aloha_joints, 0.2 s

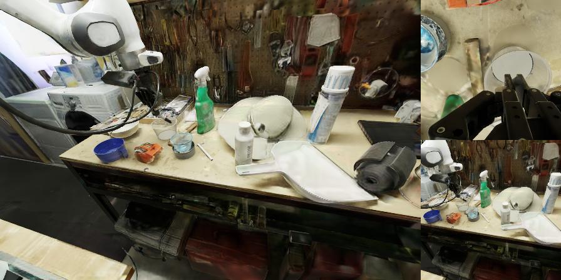R joints -7 6 -14 -122 2 135 -4, 551 -201 136, 9 -3 -100, 31 95 0, 10. Camera 66 -585 378, 78 27 -56, 28 -96 -8
[-0.114, 0.100, -0.242, -2.121, 0.036, 2.351, -0.076, 0.11]

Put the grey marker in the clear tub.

[-0.107, 0.169, -0.232, -2.087, 0.051, 2.354, -0.042, 0.00]
